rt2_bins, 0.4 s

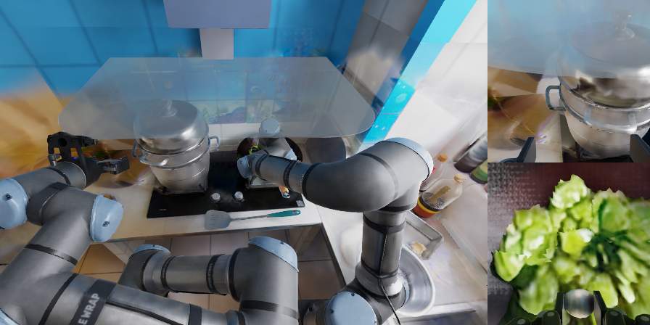R 690 -153 323, 37 -6 -93, -16 -99 0, 30. L 374 365 641, 84 0 -54, -1 -100 -2, 88. Camera -73 -4 1109, 68 -4 -73, -3 -100 3

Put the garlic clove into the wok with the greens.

0 128 128 128 127 128 128 124 128 128 128 128 128 128 0
